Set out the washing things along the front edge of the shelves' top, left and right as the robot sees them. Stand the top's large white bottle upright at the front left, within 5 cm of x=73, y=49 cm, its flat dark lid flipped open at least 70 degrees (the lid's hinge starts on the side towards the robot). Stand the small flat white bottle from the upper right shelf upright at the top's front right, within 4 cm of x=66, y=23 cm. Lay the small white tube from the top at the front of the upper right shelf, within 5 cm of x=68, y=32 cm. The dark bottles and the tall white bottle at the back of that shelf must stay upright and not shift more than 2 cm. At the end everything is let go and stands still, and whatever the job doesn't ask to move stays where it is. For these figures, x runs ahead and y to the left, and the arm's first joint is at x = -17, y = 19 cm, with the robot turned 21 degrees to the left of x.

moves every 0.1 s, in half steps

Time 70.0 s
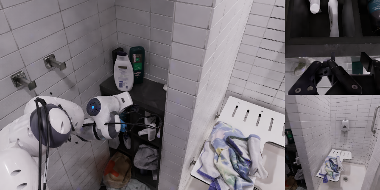C539 R491698471541559569415496553057e431609341

R529554492498518499500
R531556498498520499500
R534562501498520501500
R538570504496524501500
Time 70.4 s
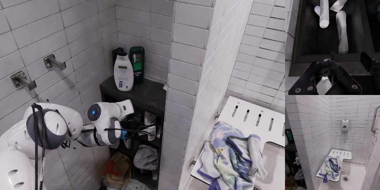C539 R495709467546563563421497561057e428615343

R532552510498518499500
R533554516498518499500
R536560517498520499500
R538566517498522501500
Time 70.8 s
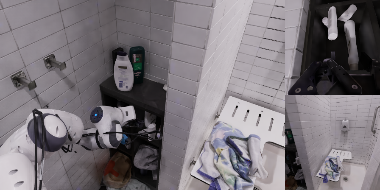C539 R499720464550567555427498568057e427622345

R532554520499518498500
R530548525499516498500
R528542527499516498500
R528536527499514498500
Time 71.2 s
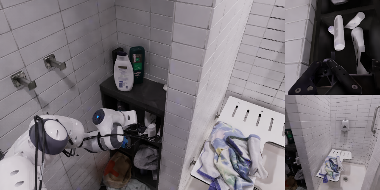C539 R503728463553569549432500574057e426630346

R526530528501512498500
R522524527501510498500
R520518526501508498500
R518514526501508498500
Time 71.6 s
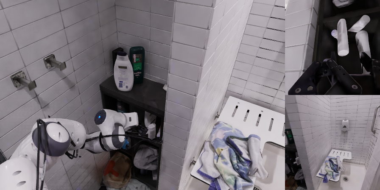C539 R505733464555570545436501576057e427634347

R517512524504508499500
R515512525504508499500
R517514522501508498500
R513508523501506498500
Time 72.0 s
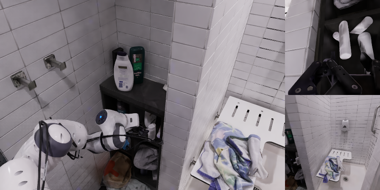C539 R506735464555571544438501578057e427636348

R511502524503504497500
R509498525503502497500
R508496523
R508496523
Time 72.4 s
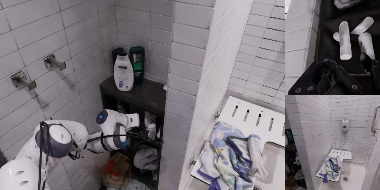C539 R507736464555571543438501578057e428638348

R506496521
R505498519
R504500513
R504500507
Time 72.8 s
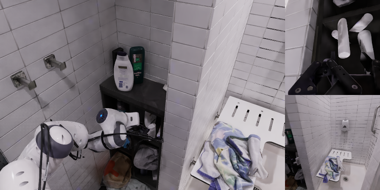C539 R507736467556570544439501579057e428640349

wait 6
R497498497
R497498497
R497498497
R497498497
R507510504
R516522512
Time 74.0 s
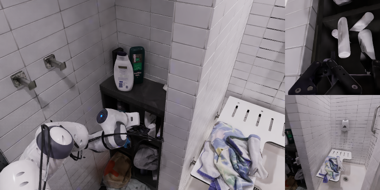C539 R508736467557570543439501579057e429641349

R529538521
R538552533
R537556536
R532556535
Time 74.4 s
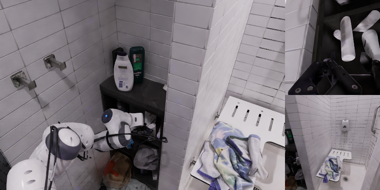C539 R513740469557570542440501580057e433645351

R524550533
R517544531
R514540529
R516536529
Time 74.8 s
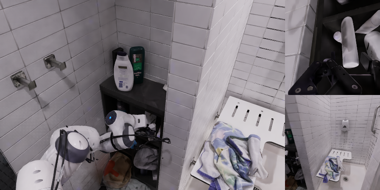C539 R517745472557570543440500580057e438651352

R518534526
R520534526
R514528521
R509522516
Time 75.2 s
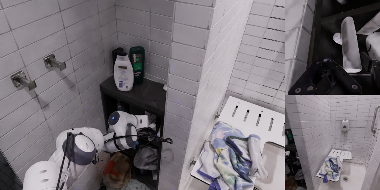C539 R519748474556571543440499580057e442654353

R504516513
R501512510
R500508508
R504506505
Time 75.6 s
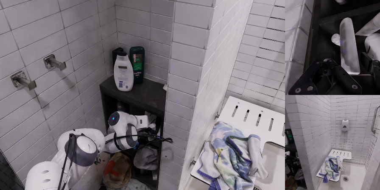C539 R519750475556571543439500579057e444656353

R505504503501500496460
R504502501501500498460
R502502501499500498460e507494502
R500500500500500500460e507490502
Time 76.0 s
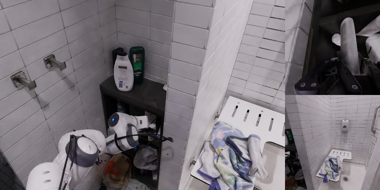C539 R519750476558569543439501579029e444657353

R500498500501500502467
R498498499501500504476
R496498499501500504475
R493498498501500504475
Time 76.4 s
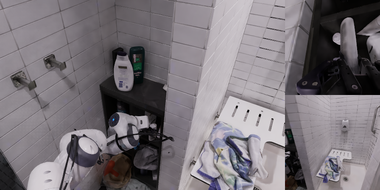C539 R520750476558569543439501579025e445657353

R493498498
R493498498
R495498497
R499498496
